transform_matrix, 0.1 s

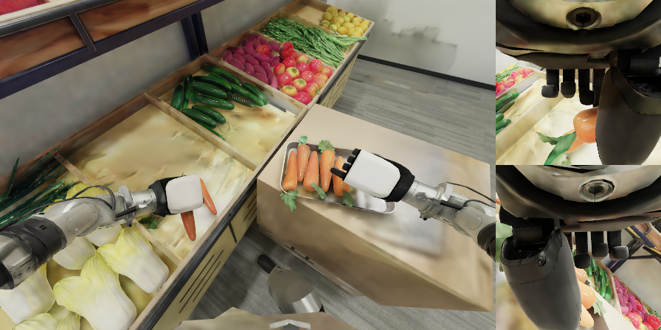R 358 -233 390, 62 13 -78, 16 94 29, 43, tips -28 81 184, -26 138 194, -32 92 126, -46 99 117, -68 102 119. L 299 223 336, 5 11 -99, -23 97 10, 35, tips -64 -82 177, -67 -132 186, -57 -90 120, -70 -97 107, -91 -102 104. Camera 77 22 830, 58 3 -81, 0 -100 -4
right matrix: -0.770 0.164 0.617 0.358 0.304 0.944 0.127 -0.233 -0.562 0.285 -0.777 0.390; gripper: 0.043; thumb: -0.028 0.081 0.184; index: -0.026 0.138 0.194; middle: -0.032 0.092 0.126; ring: -0.046 0.099 0.117; little: -0.068 0.102 0.119
left matrix: -0.973 -0.228 0.048 0.299 -0.221 0.969 0.112 0.223 -0.072 0.099 -0.993 0.336; gripper: 0.035; thumb: -0.064 -0.082 0.177; index: -0.067 -0.132 0.186; middle: -0.057 -0.090 0.120; ring: -0.070 -0.097 0.107; little: -0.091 -0.102 0.104

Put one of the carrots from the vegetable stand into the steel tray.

right matrix: -0.778 0.156 0.609 0.350 0.320 0.932 0.169 -0.223 -0.541 0.326 -0.775 0.419; gripper: 0.050
left matrix: -0.974 -0.216 0.065 0.295 -0.225 0.951 -0.210 0.162 -0.016 -0.219 -0.975 0.377; gripper: 0.000; index: -0.067 -0.133 0.186; ring: -0.069 -0.097 0.107
